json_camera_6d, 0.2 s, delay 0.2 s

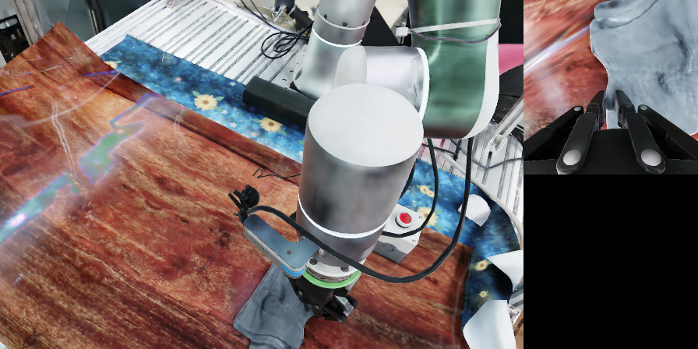R 91 231 673, 1 63 78, -72 -53 44, 9. Camera 692, 12 -60 -79
{"arm": {"position": [0.091, 0.231, 0.673], "rotation": [-0.689, 0.565, -0.454, -0.725, -0.531, 0.439], "gripper": 0.009}}

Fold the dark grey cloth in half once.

{"arm": {"position": [0.061, 0.190, 0.655], "rotation": [-0.661, 0.621, -0.421, -0.690, -0.285, 0.665], "gripper": 0.000}}
